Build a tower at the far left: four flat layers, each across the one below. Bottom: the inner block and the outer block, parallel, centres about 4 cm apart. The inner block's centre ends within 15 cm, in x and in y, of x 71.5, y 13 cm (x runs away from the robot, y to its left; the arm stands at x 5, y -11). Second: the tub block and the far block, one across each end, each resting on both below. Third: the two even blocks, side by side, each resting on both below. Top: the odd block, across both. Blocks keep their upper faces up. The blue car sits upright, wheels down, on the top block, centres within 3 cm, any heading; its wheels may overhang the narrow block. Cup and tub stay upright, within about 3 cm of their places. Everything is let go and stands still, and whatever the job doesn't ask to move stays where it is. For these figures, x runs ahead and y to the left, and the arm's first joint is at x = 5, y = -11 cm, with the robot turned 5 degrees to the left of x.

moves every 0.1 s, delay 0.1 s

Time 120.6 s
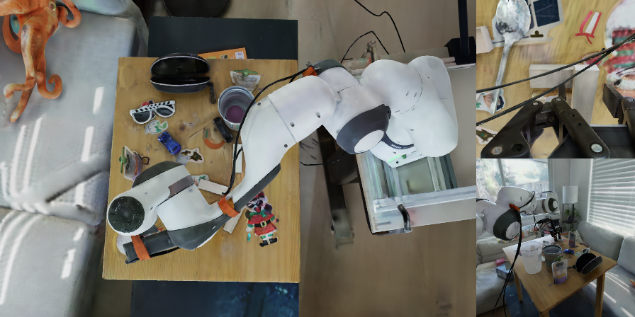C579 R441803279496599514404500471047e551733324

R501485500
R501479500
R508471502
R515467505501501498500
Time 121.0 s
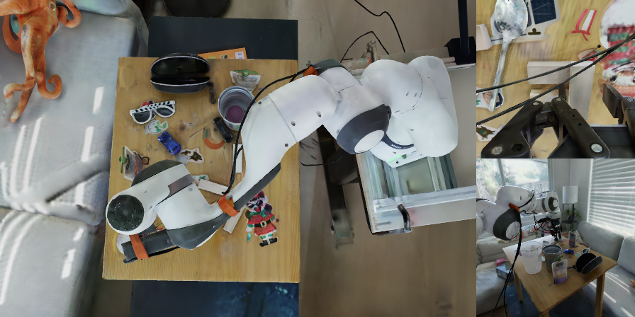C579 R440800279495599514404499472047e552731324

R528468509
R539471514501502497500
R549478519502503497500
R554484523502504497500
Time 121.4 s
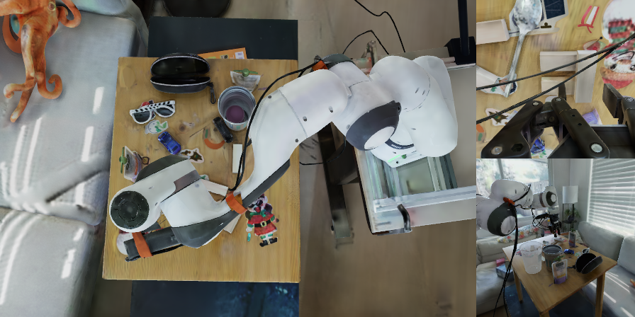C579 R444792281494599514404499472047e556726325

R556488524502505498500
R557492523502505499500
R557494523502506500500
R557494522503506500500
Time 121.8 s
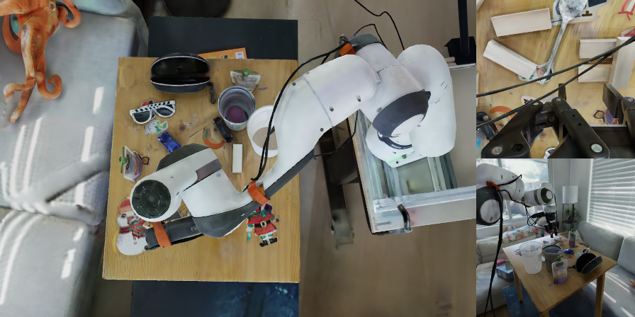C579 R457788288497598517403501475047e567715329

R557496521504509501500
R556497521506511501500
R555498520506511501500
R553499520505510502500
